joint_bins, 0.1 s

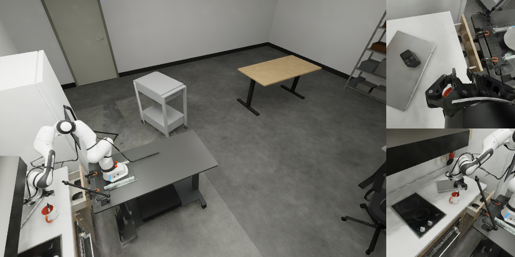R joints -45 33 76 -123 -48 98 -22, 443 122 150, -16 -44 -88, -97 22 7, 35. Camera -183 1389 1584, -33 -68 -65, -90 44 0

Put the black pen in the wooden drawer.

127 139 135 131 118 124 131 110
